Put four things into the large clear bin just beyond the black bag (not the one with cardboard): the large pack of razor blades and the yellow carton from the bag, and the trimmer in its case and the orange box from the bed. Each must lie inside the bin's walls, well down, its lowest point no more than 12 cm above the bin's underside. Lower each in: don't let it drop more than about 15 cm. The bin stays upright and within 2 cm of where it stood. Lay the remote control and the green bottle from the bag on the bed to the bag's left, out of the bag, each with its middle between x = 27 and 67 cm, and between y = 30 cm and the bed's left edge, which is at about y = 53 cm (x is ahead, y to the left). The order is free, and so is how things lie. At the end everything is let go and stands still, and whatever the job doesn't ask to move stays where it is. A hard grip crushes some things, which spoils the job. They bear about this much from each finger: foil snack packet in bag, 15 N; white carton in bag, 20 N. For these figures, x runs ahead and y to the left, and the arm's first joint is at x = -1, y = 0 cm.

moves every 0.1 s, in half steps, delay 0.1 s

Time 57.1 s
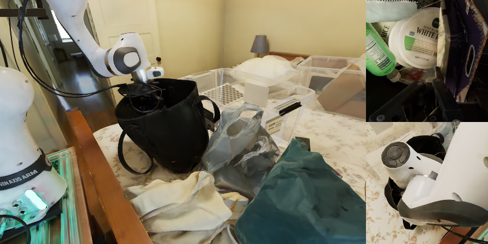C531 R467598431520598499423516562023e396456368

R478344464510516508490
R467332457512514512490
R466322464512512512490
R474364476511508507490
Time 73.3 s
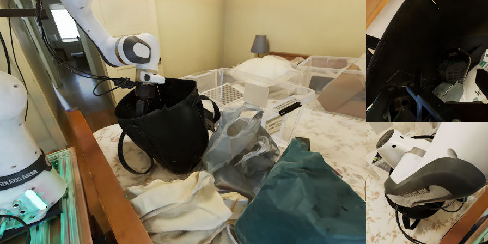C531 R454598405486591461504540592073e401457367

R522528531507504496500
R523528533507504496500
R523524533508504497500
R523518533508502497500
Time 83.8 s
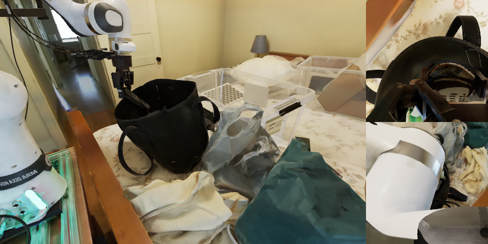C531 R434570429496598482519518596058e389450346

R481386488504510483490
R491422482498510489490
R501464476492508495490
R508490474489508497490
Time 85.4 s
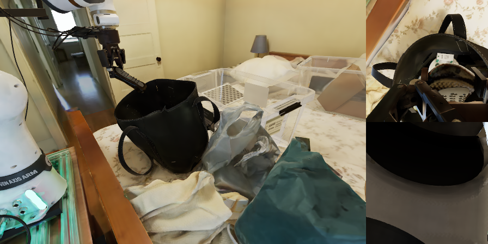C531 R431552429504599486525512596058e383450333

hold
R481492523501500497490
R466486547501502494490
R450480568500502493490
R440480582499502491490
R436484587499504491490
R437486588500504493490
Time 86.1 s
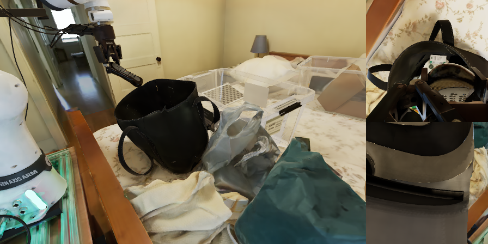C531 R425548437508599487527510596058e382450336

R439496587499504491490
R440506586499504491490
R443514587498504489490
R448536579498504489490
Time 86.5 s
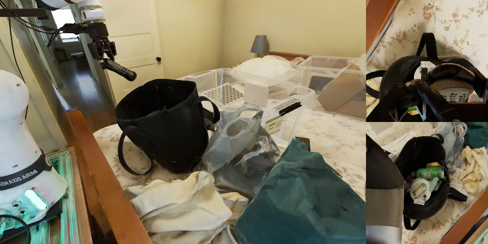C531 R416547449513598488529508595058e383450344

R452554574498504489490
R456568570500504488490
R462580564503504489490
R467590558505502490490
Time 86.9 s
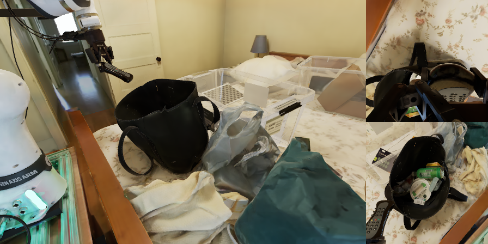C531 R410554458518597486532508594058e384451354

R472594550506502491490
R473596545506502491490
R473598540506502491490
R471598537506502491490
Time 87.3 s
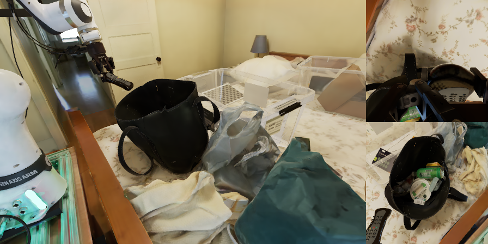C531 R407567464523596486534506594058e385454364

R470598535506500491490
R470600535506500491490
R468600536505500492490
R470600535506500494490
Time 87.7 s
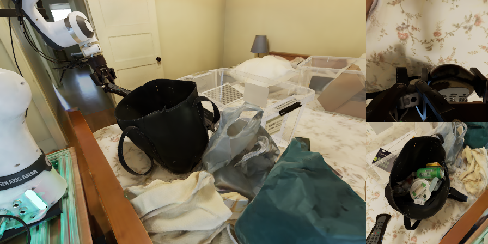C531 R405581468528595486535503593058e386457373

R470600535506500494490
R472600534506500494490
R475602532507500496490
R477604528507500496490
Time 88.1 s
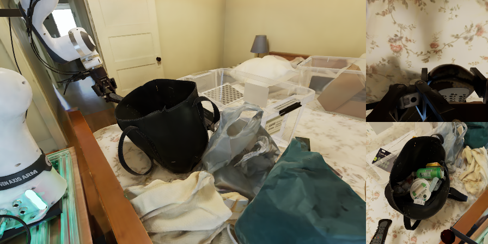C531 R402595471531594486536502593058e387463383

R481604526505500497490
R483604522
R482604520
R484604519
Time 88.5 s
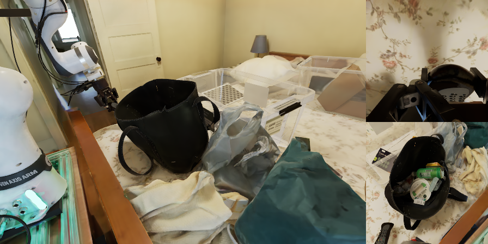C531 R401610472533593486537501593058e387470392

R486576516
R488568515
R488558515507498500490
R487554513507498500490
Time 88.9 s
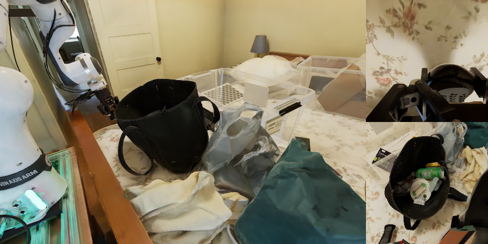C531 R401622473533593486538501593058e387476399

R486546511504498500490
R486542508
R485536509506496501490
R486534508506496501490
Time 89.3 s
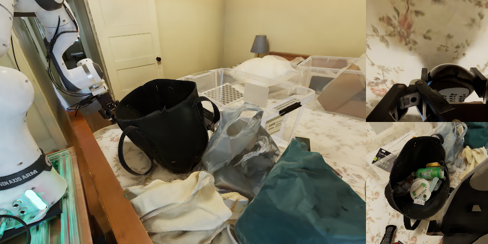C531 R401628473533593486538501592058e387480402

R488528507506496501490
R488526507506496501490
R486524508506498501490
R485520507506498501490
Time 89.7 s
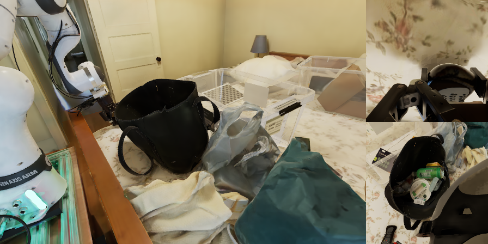C531 R401631474533593486538500593058e387482404

R487520506506496501490
R486522504506496501490
R486522504506496501490
R488522503506496501490
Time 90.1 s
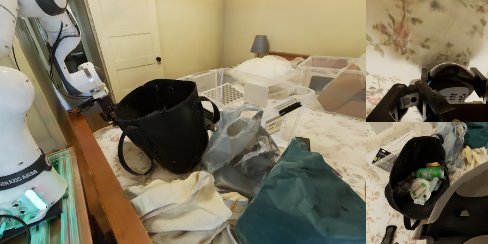C531 R400632474534593486538500592058e387483405

R488520503
R488516503
R489514502504498502516
R489512502504498502517
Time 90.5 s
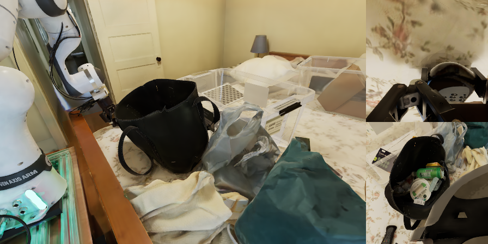C531 R400634474534593487538499593058e386484405

R489510502504498502517
R491506501503498501512
R493502497
R497498495
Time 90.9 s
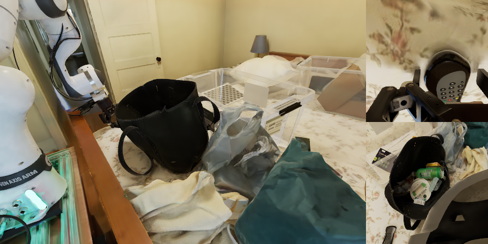C531 R399635475533594489537498593075e386485406

R500496496
R501496494
R502496496
R501496497
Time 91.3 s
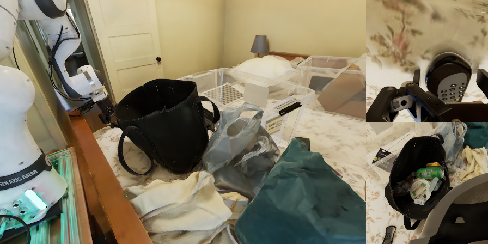C531 R399636475534593489537498593075e385485406

R501494497
R499494498
R499494498
R499494498
R499496498
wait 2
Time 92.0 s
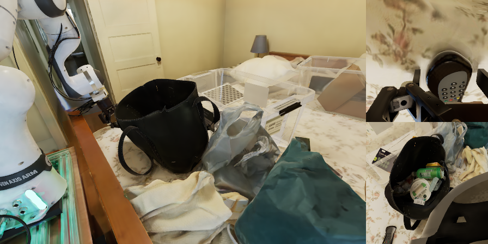C531 R399635475534593489537498593075e385484406

hold
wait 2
R489468505
R477436509
R471390506497494502500
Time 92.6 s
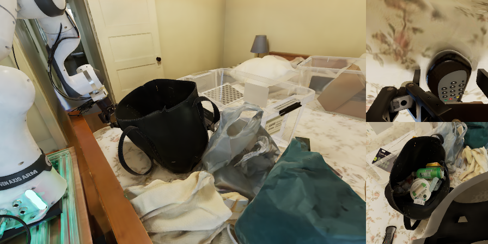C531 R398634475534594490536497593075e385483404

R472356496490490504500
R487336480483476506500
R506328464476466510500
R523332453472458512500
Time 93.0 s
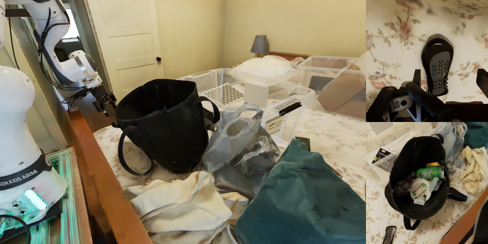C531 R395615478534593491530499596075e384474396

R530338446469454514500
R530344446469450514500
R526346446468448517500
R524350448468448517500
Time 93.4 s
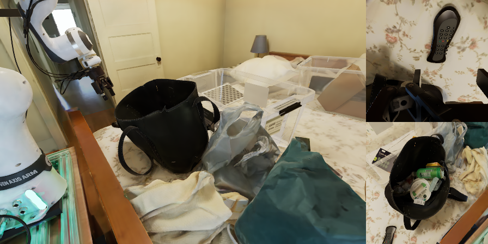C531 R400590473533593487507512599075e386462382

R525354449469448519500
R537366446469448519500
R545378444470448521500
R553404446472452520500
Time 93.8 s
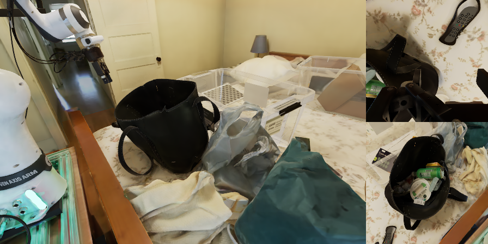C531 R406568467532593483481524595075e385456369

R556424449475458520500
R560448449477460519500
R563462447479462520500
R566470447479464520500
